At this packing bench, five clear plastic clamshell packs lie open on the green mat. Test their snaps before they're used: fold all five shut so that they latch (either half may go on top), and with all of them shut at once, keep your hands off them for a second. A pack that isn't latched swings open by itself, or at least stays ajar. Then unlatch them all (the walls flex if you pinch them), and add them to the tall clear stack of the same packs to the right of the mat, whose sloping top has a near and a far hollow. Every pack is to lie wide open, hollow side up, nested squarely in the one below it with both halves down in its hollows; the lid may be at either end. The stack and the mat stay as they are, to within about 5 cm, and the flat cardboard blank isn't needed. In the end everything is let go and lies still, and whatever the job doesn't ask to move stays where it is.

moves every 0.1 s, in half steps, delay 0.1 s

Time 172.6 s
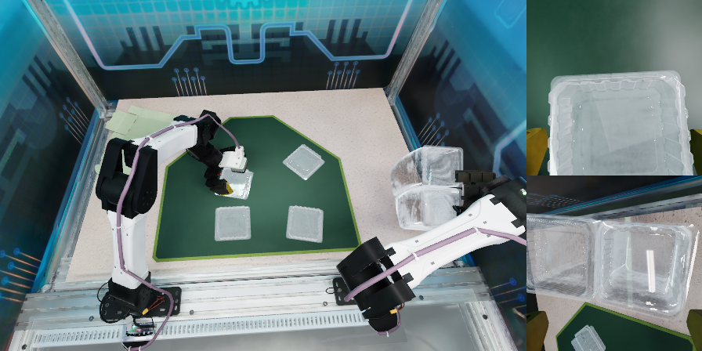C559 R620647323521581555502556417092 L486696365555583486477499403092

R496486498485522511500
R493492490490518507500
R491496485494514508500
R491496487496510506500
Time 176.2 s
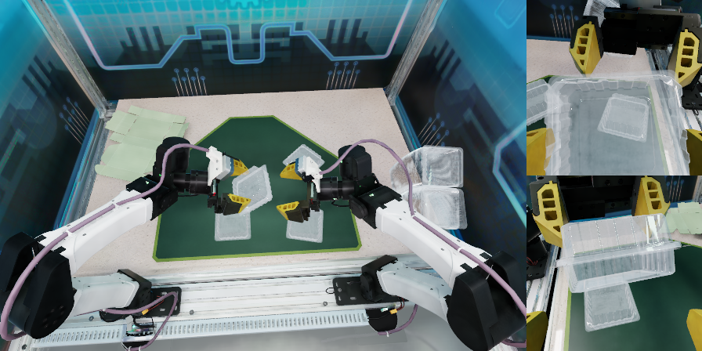C559 R516656333404528509511506599092 L500652334596526507509493401083

R482470499517484511500 L499468486511504487490
R490474495515488511500 L499476486511504491490
R492478496515490509500 L497476486511504491490
R492480496513490509500 L497480488510502493490
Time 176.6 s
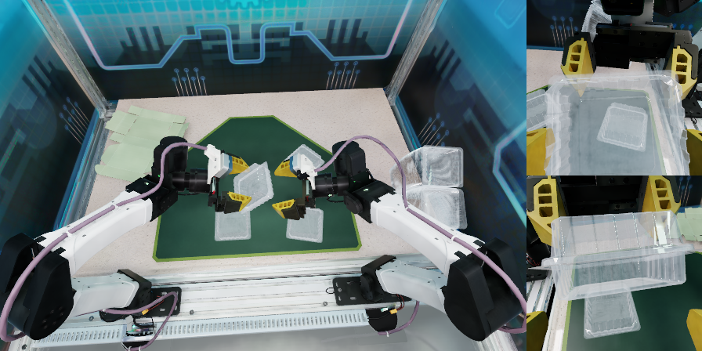C559 R514655334404527506507504600092 L500650334597523507508493401083

R494480496513490509500 L498484492508502494490
R494484496512492507500 L500490498506500496490
R496488498508494504500
R498492500504498502500
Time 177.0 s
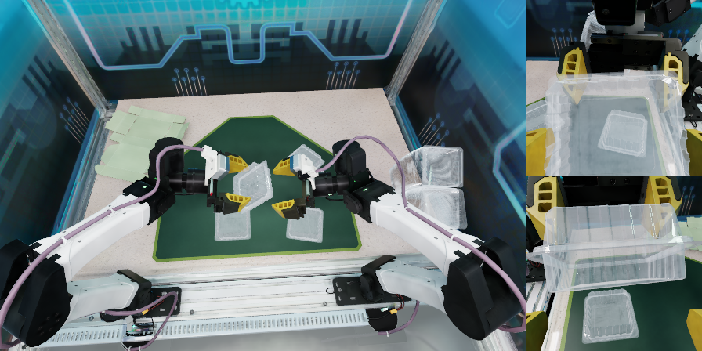C559 R513653334403523504504500600092 L500647333598519506507498400083

hold
hold
hold
hold
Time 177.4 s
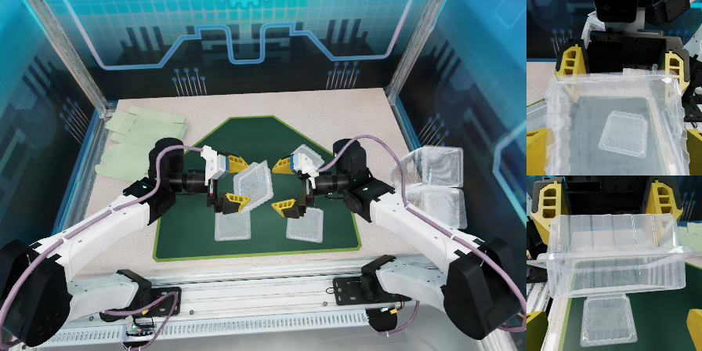C559 R513652334403522503503498600092 L500647333598518506507498400083

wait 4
R490500501498498500500
R480498505496494500500
R468496506496490498500
R464494506498490498500
R468494498498490500500
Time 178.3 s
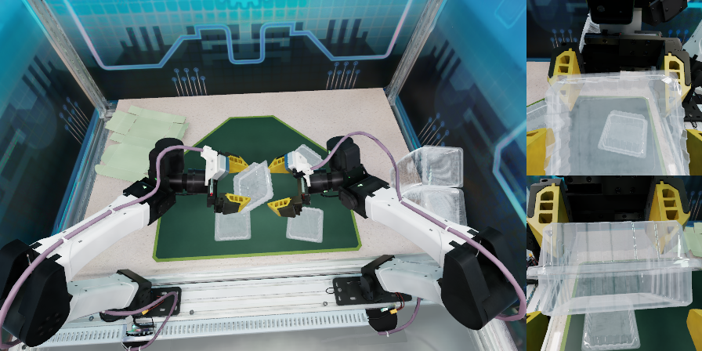C559 R509652334403523499499499600092 L500647333598518506507498400083

R474500494498492500500
R486504497
R492500498
R496498498
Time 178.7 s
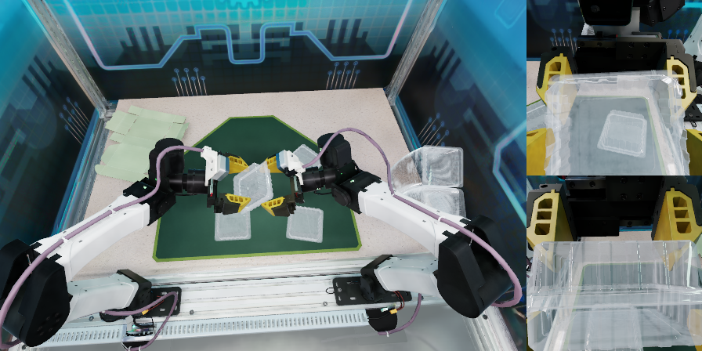C559 R506652334403523495495500600092 L500647332598518506507498400083

R496498498
R496498498
R496498498
R496498498
R496498498
R496498498
hold
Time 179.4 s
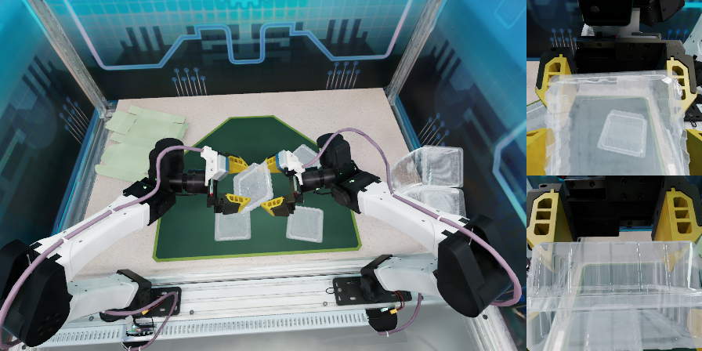C559 R505652334403523495495500600092 L500647332598518506507498400083

hold
hold
hold
R500498498500498500473
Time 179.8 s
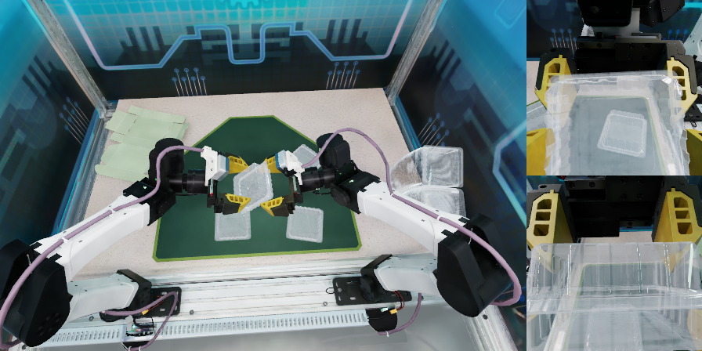C559 R505652334403523495495500600092 L500647332598518506507498400083

R500498498500498500473
R500500498500498500479
R500500498500498500479
R500500498500498500479
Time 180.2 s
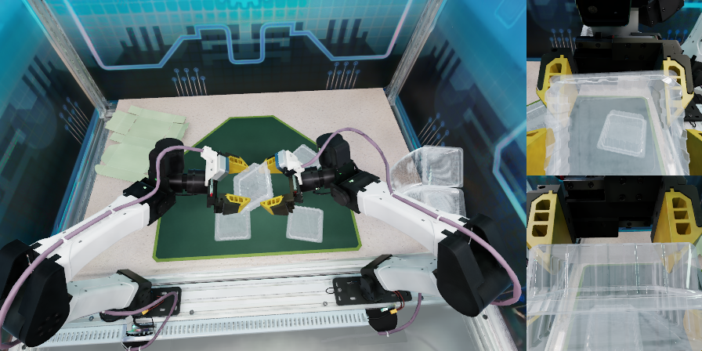C559 R505652334403523495495500600087 L500647332598518506507498400083

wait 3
R502502498 L498500502500500498490
R506512498500498508490 L494498502501500486490
R510520499499498514490 L488496499501500476490
R512526499499500518490 L486492499502502468490
R516524499501500520490 L486480499504502464490
R514514501503502516490 L490474501506504472490
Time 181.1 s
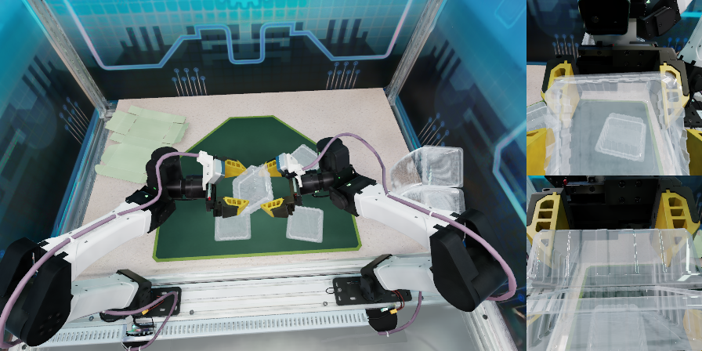C559 R505655333402519493493502600087 L499649332599511508508496400083

R512510501503502512490 L492474500505504480490
R510508499504502508490 L496476500505504486490
R510514497 L498486498503504490490
R516520495500502500514 L500494496498506494490
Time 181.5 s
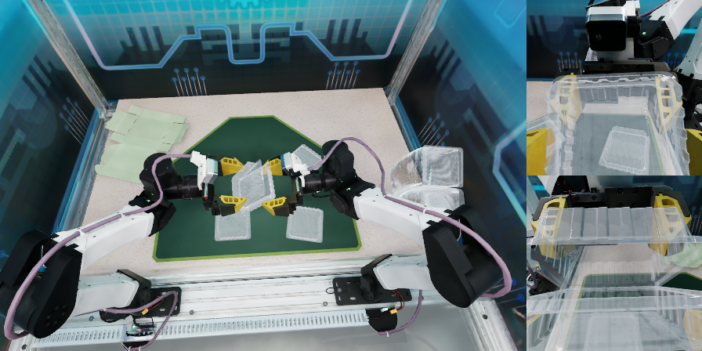C559 R506654334401513494494500600087 L498647333600502508508499400083

R520522495500504500507 L498498496498506496490
R552520497500512500506 L500498496
R582516505502520500500 L498498496
R599500512506530504500 L498498502492500498490
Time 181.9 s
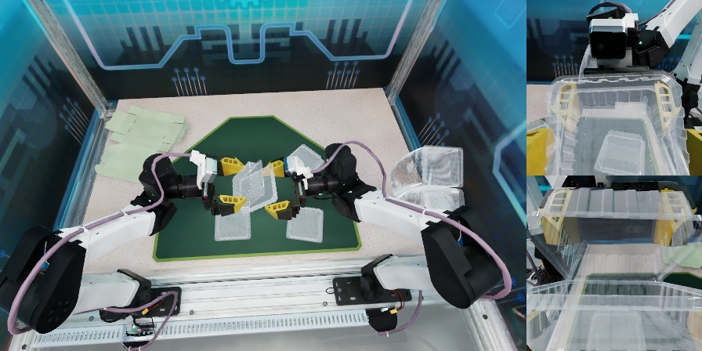C559 R509655333401511494494500600093 L498645332600499506506497400083

R599490514509534509500 L500498504478500497490
R583474525509536511500 L502492508450500493490
R570454538509536513500 L501484510430500490490
R535432554511526517460 L503472512405502484490
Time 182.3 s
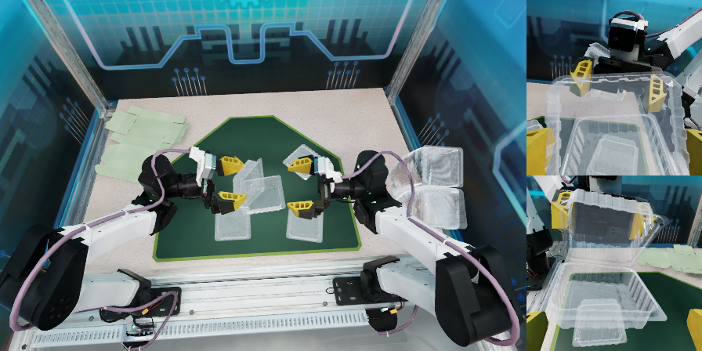C559 R523651335400505508508491599093 L498644333600497506506484401083

R507424557511512519460 L505462514387502479490
R479422557513500521469 L507454520375502474490
R467418556517496521488 L509448523371500472490
R456432537517494521494 L508444527379498475490
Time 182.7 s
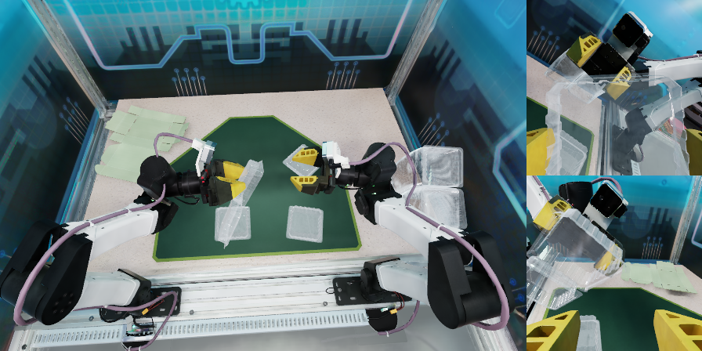C559 R523642342400497509510486599046 L498641334599492507500434425083

R452446525515496519500 L511442525389498475490
R457462517509502517500 L509448523415498479490
R465470520505506514500 L507454518437496482490
R482474527499514512500 L505462514463496488490
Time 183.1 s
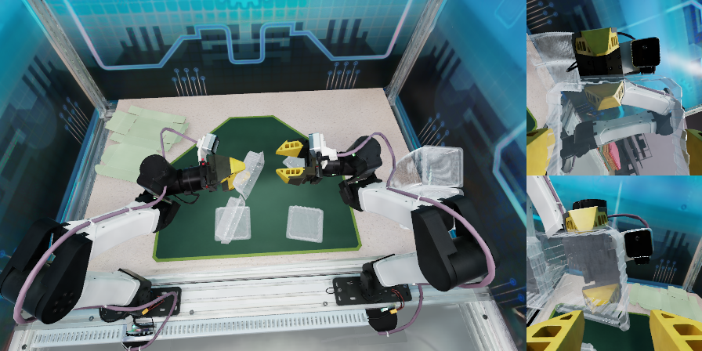C559 R514637342401490496498478597043 L499637336599488513493405470083

R496480536495518510500 L503464510483496491490
R504484536494520508500 L504466508496496494490
R506486536492520506500 L504466506504496496490
R506488536490520505500 L504468506508496496490
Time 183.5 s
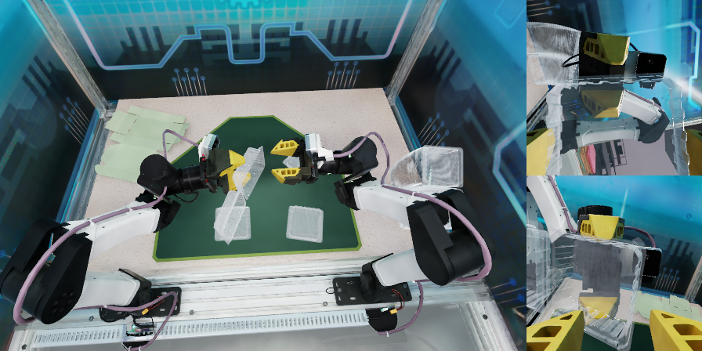C559 R512635341401489493497475597043 L499637337598488514490402485083

R506490536490520505500 L504468506508494496490
R506492534492520506500 L502476502506496498490
R504494528492516504500 L500486500
R503496520494512502500 L500494500
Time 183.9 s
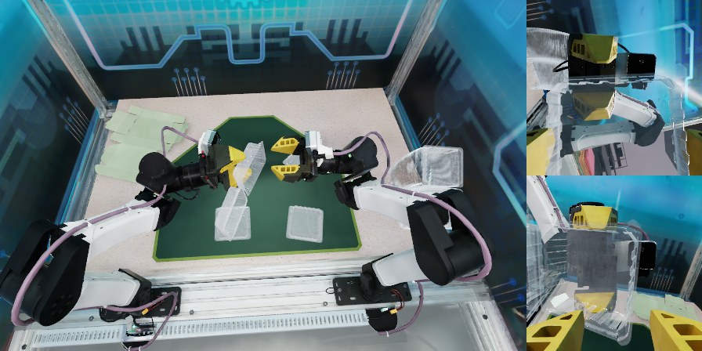C559 R512634343401487498501477597043 L499633338598485515488402482083

R503498514496508502500
R504500508 L502506502
R502500504
hold
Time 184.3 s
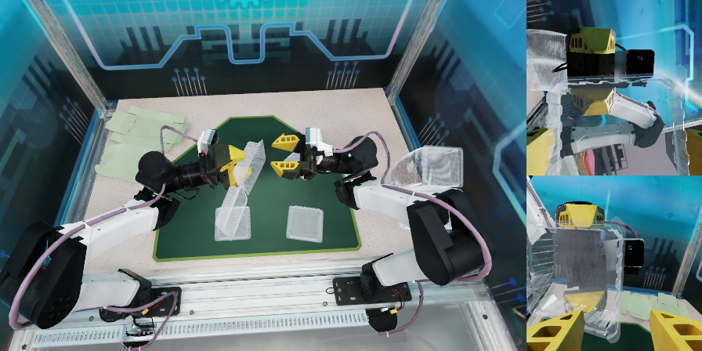C559 R512634346401486503506479598043 L499632338598486516489402482083

hold
hold
hold
hold
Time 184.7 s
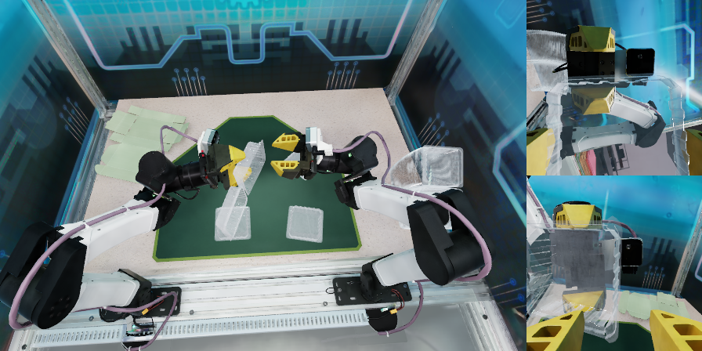C559 R512634346401486503506479598043 L499633338598486516489402481083

R482498497
R464496498
R448494501
R438494500
R456504505
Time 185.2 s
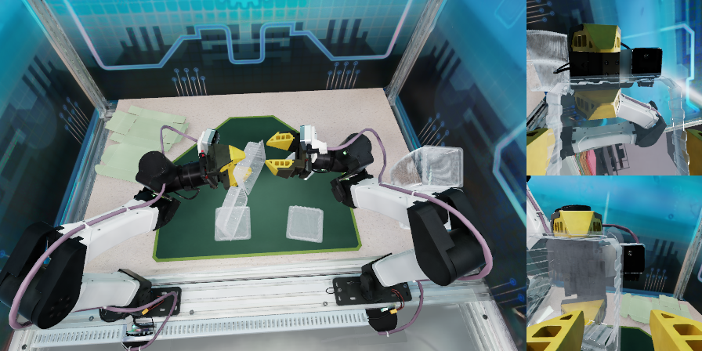C559 R508632346401485502505480598043 L500633338598486516489402481083

R474510506
R488512507
R490510503
R490508499
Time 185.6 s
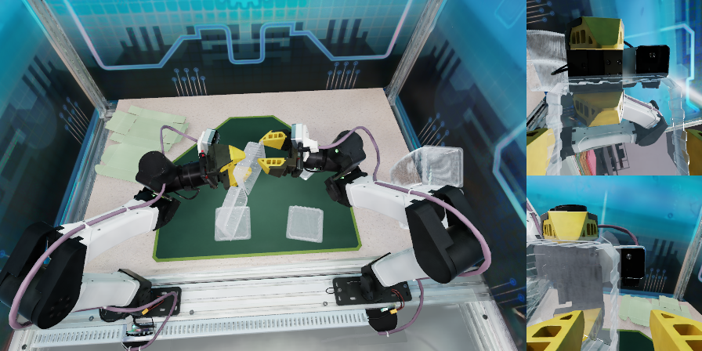C559 R505632347401486504506481598043 L499633338598486516489402481083

R490506497
R492504498
R494502498
hold
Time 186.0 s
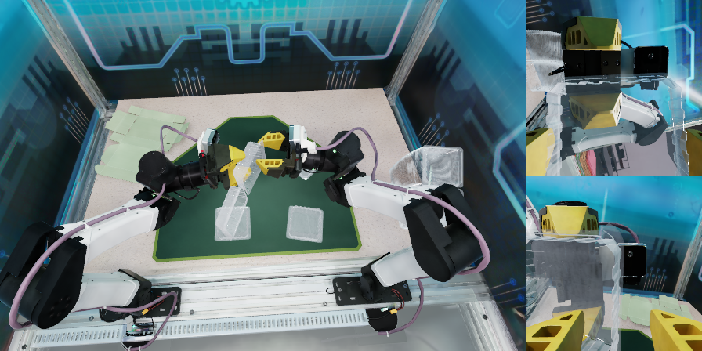C559 R504633346401486503506480598043 L499633338598486516489402481083

hold
hold
hold
R500498498500500500460
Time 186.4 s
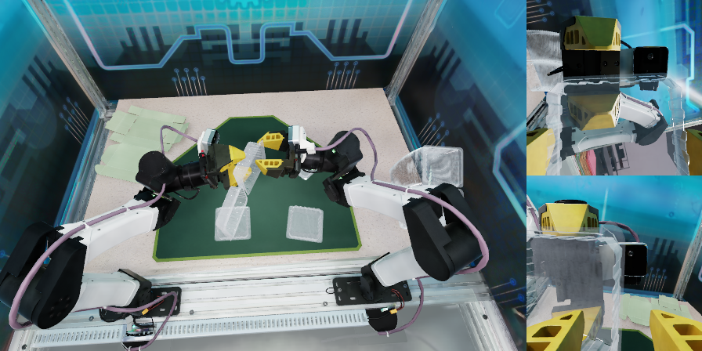C559 R503633346401486503506479598043 L499633338598486516489402481083

R500498498500500500460
R502498500500500500481
hold
hold
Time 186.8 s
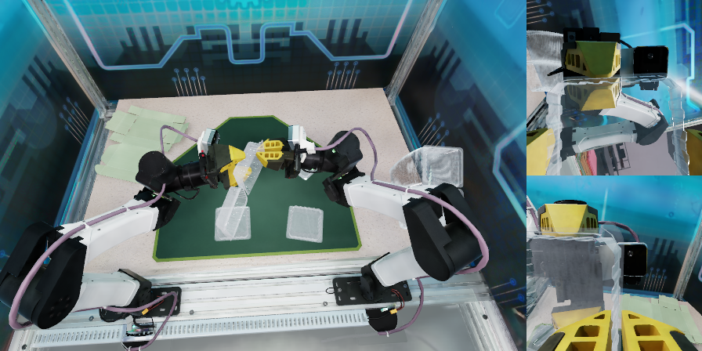C559 R503633347401486503506479598005 L500633338598486516489402481083

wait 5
L500500500500500500514
L500500500500500500510
L500500500500500500508
hold
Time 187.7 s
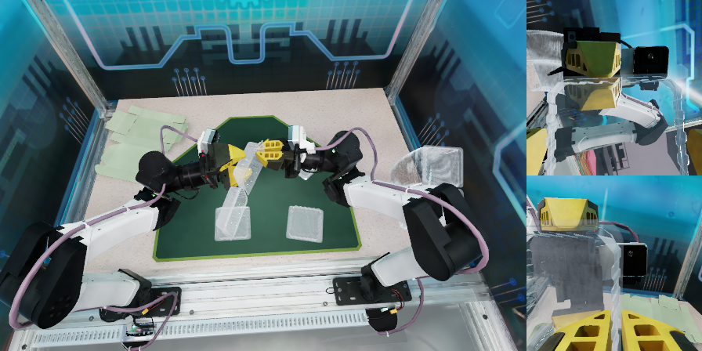C559 R503633347401486503506479598005 L500633338598486516489402481092

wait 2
L490500497502498500500
R502498496 L482502497502494500500
R524502495 L450508491504486498500
R544506495 L419512483504476498500
R578508509494510496496 L425514483504478498500
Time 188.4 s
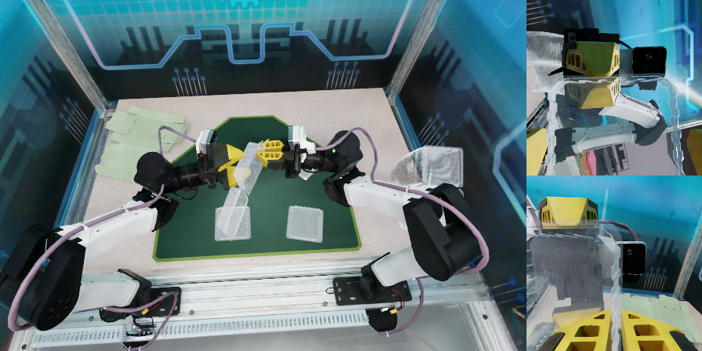C559 R503633347401487503506479598005 L499632338598486517489402481092

R601510518488518493496 L453508485502486498500
R624512532473538486496 L484522497504492504500
R636522544457552479496 L492538506503492512500
R644542541441562480496 L497562522518486527500
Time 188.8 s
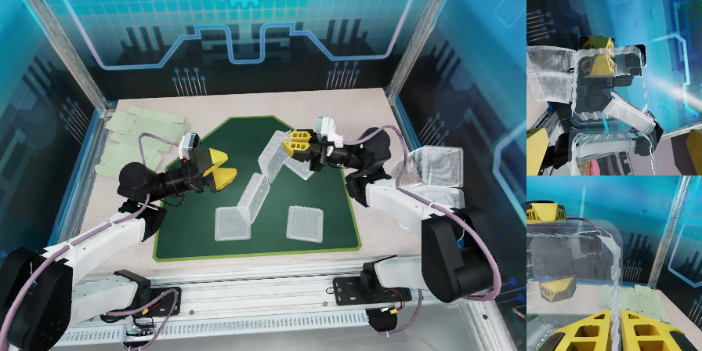C559 R522629352403489520522479595005 L490631336596483524489404475092

R646560539431568482496 L504588536528480542500
R658568532418578491496 L505608544537478554500
R671566520414586497496 L507616547542478563500
R677562497411594507496 L506622538552484573500
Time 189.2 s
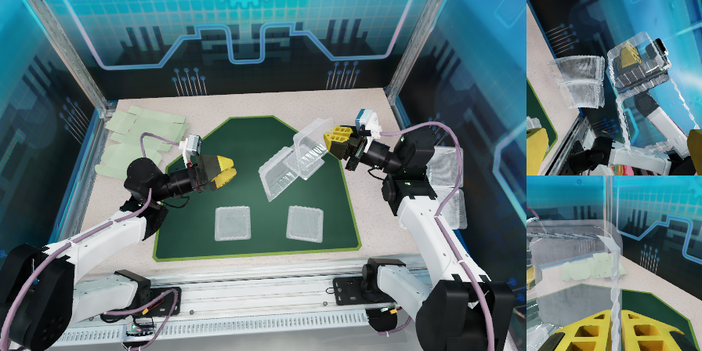C559 R547630358417505556556500583005 L491640340596495529507408461092

R678564479411596517496 L502626528559492582500
R669564452412600533496 L497630518561504588500
R662562436415602545496 L491632509558514594500
R645554419424604560496 L483626489558528596500
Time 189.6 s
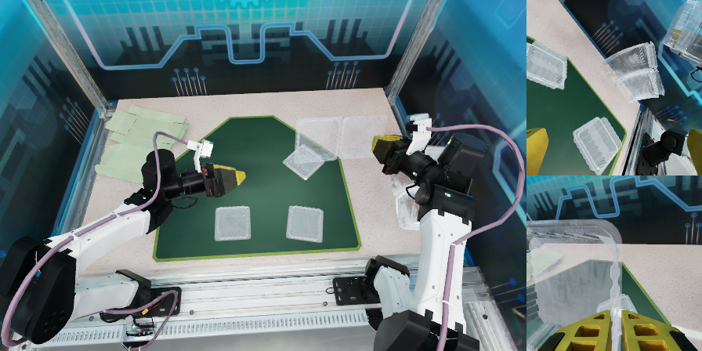C559 R578634356457527586589527536005 L493654345592518534537431438092

R632544412436604568496 L474622472556538598500
R618538405449604575496 L461612450556552600500
R608534402459606580496 L454602435552564599500
R601526392477614587496 L443590416548580597500
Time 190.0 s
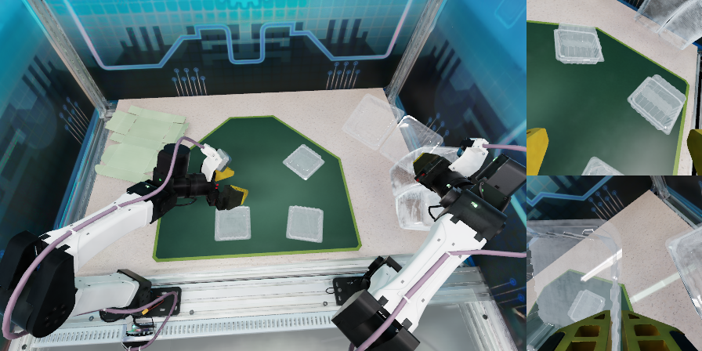C559 R602637342499545589580554474005 L492666343583547530546474415092

R597518382488624593496 L432582404542592597500
R574516402497606582496 L445590417526572574500
R550512429502582568496 L460600431509550553500
R526526470501544554496 L475602448496528532500
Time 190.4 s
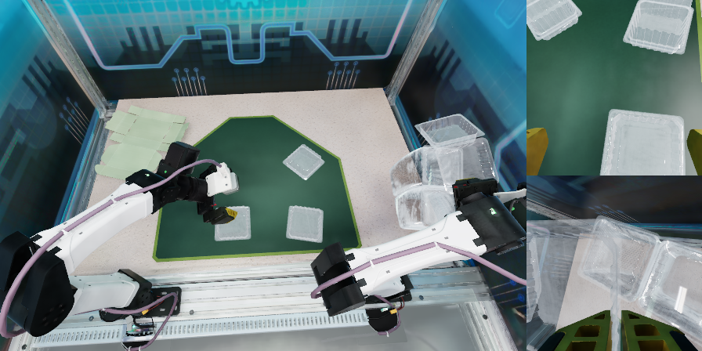C559 R619637324533556576527572436005 L488673336569570519516511402092

R518536493501524544496 L484600459491516521500
R512540505502510534496 L484578465491508515500
R507540510502504526496 L487548477493504510500
R506534508503502520496 L489528483496504506500
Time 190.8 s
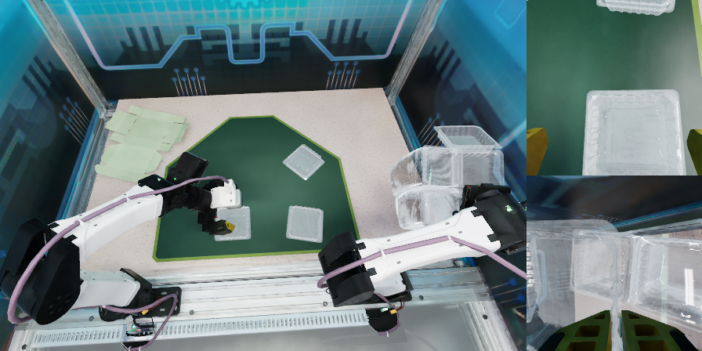C559 R622640322531561572504575434005 L487684332563577513507511401092

R502530508501500516496 L489524481496504504500
R502524508501500512496 L487526479494504506500
R502522506501500510496 L487526479494502506500
R502522506501500510496 L487524479494502506500
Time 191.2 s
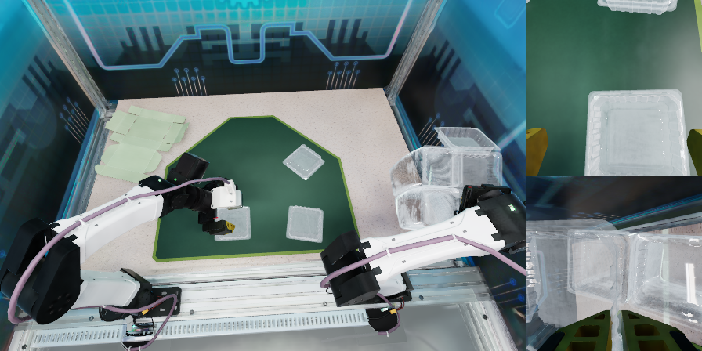C559 R622641323529563572501575434005 L487684332563577513507512401092

R504522504501500510496 L491518483494502504500
R504516504502500508496 L495508490
R504508504 L496504494
R502500504 L496504494
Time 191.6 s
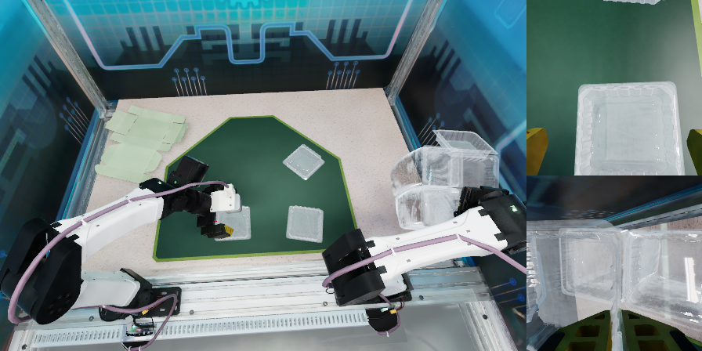C559 R622644323527564572497575434005 L486686331562578512506510401092

R502496504 L496504494
R502496504 L496502494
R500496504 L498502496
R500496502 L498502496
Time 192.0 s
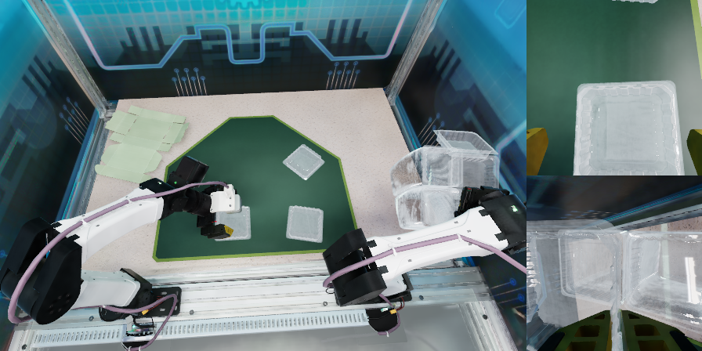C559 R622644323527564572497575434005 L486687331562578511505510401092

L500500496
hold
hold
hold
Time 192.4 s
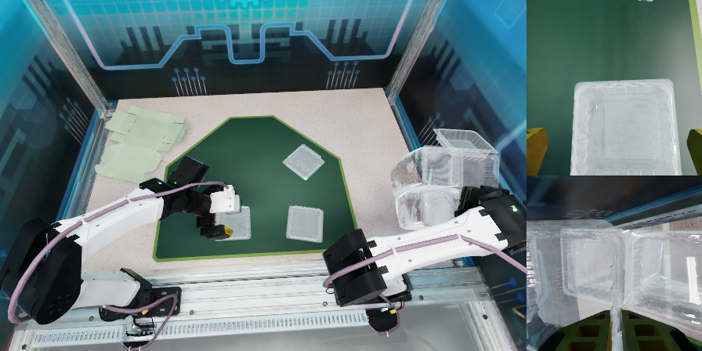C559 R622644323526563573497576435005 L485687330561578511505509401092

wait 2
R500510504498498504496
R500518508494498508496
R501534510489496515496
R503548510485496519496
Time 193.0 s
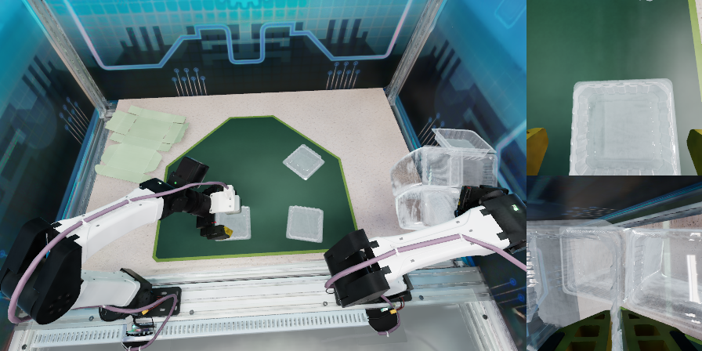C559 R622644324525564573497576435005 L485687330561578510505509401092

R506560496483498517496
R503564486481500511496
R502562474480500503496
R498554466480498495496
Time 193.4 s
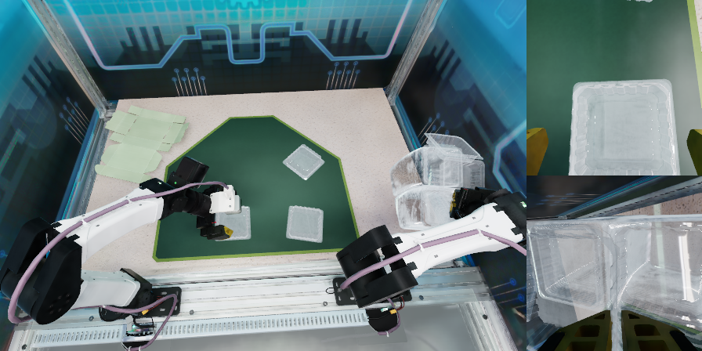C559 R622653326514570570490571430005 L485687330562578510505509401092

R500546460483498487496
R501540454483500483496
R499532454485500479496
R499528456487500479496
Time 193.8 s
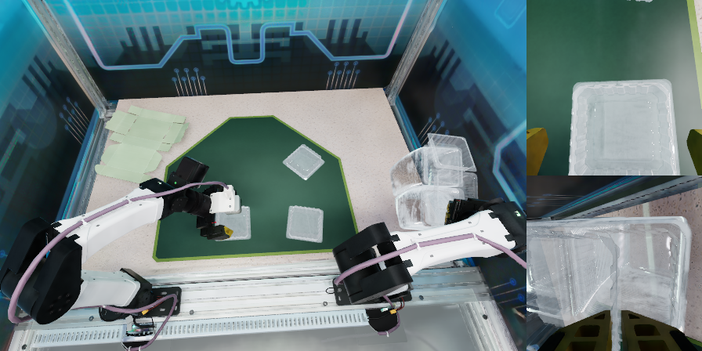C559 R621660322515573566491568427005 L485687330562578510505509401092

R498526464487500483496
R498524474489498487496
R497520484488498493496
R499518486488502499496
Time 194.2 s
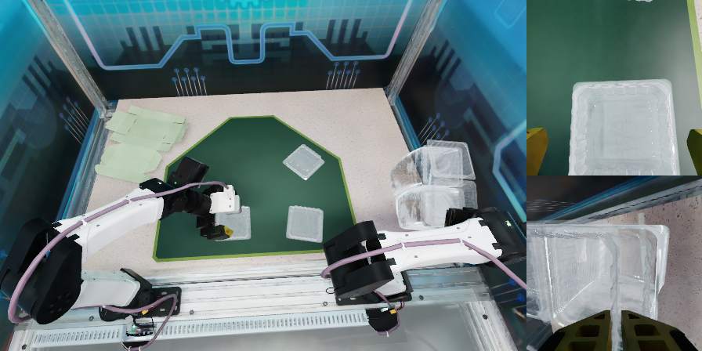C559 R621663317520574564495566425005 L485687330562578510505509401092

R501514488490502499496
R501512488490502499496
R501510490492502500496
R501510490492502500496
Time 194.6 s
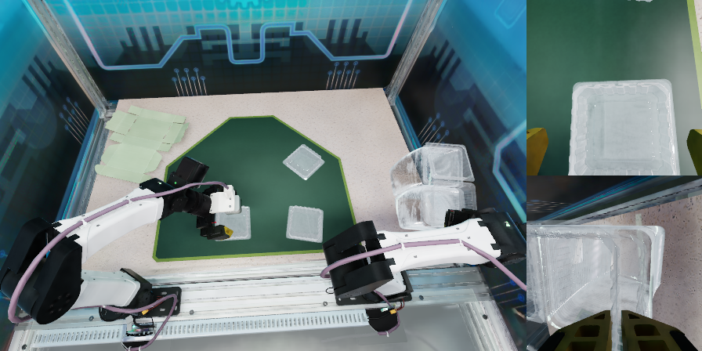C559 R621664317521575563495565424005 L485687330562578510505509401092

R501510490492502500496
R501510490492502500496
R500508492
R498506494
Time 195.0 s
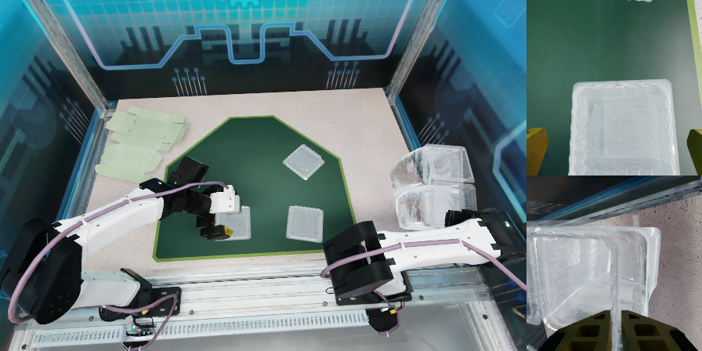C559 R621664316521576562494564423005 L485687330562578510505509401092

R498504496
hold
hold
hold
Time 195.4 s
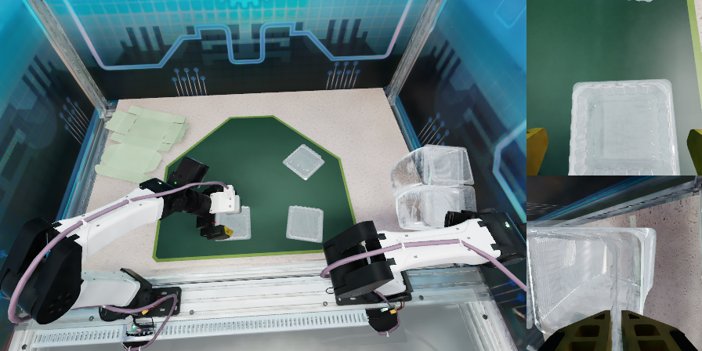C559 R621665315522577560494563422005 L485687330562578510505509401092

hold
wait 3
R498502502 L504508502498500502500
R500504502500498502496 L508516502494502504500
R500508504498498504496 L508522502494502506500
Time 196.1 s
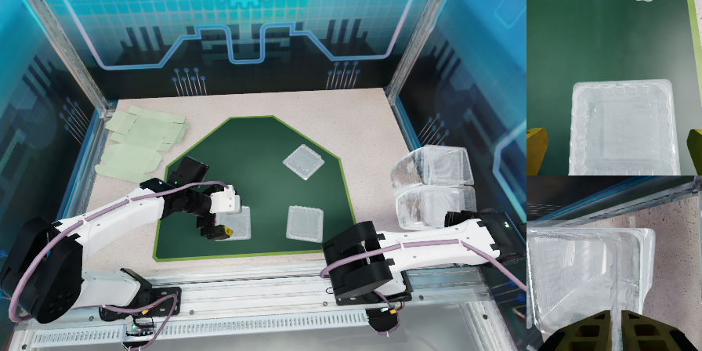C559 R621665315522577560494562422005 L486688330561579509505508400092

R502510504498498506496 L510520501494502506500
R502516506496500508496 L508510498
R504518506496500508496 L504504500
R504520506494502506496 L502502500
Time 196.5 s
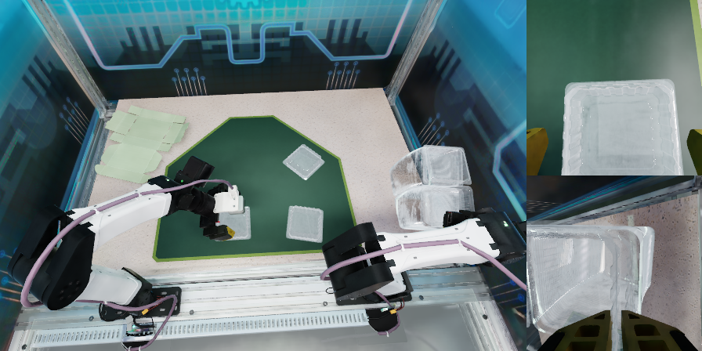C559 R621666316521578559495561421005 L487690330560580506504504400092

R506520508496502506496 L500504500
R506520508496502504496 L500508500498500502500
R505520510496504506496 L500512500
R506514508496504504496 L500516500496500504500
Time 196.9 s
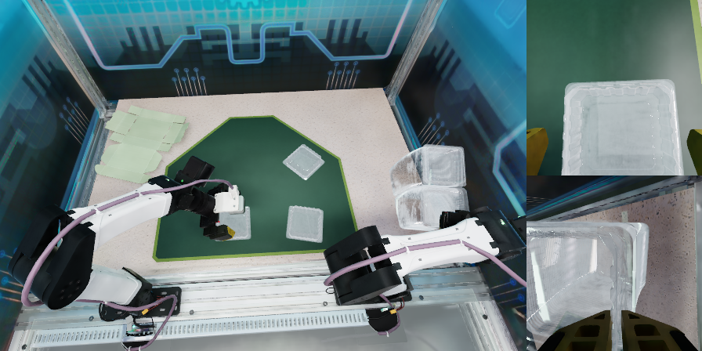C559 R620669316518580556495558419005 L487691330559580505504504400092

R508508506 L500516500496500504500
R508504504 L502516502496500504500
R508504504 L502516502496500504500
R508504504502504502524 L502514502
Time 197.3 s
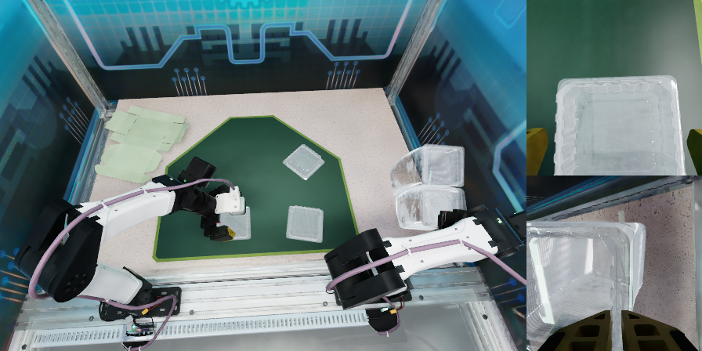C559 R620670317518582555495557418005 L487694330558582503504501400092

R508504504502504502524 L500512500496500504500
R506502502502502502517 L500510500
L502508500
R495486486 L500506498
